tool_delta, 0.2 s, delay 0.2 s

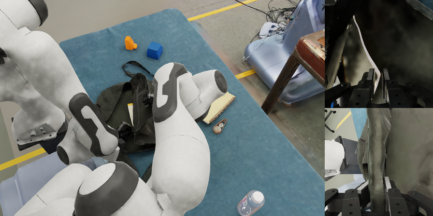R -46 843 562, -65 72 25, 76 65 10, 13. L -126 1006 537, 59 56 58, -34 82 -45, 10. Camera 1048, 0 84 54, 100 0 0

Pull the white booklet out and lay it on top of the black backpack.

R501498501500499499487 L485512473498498501490
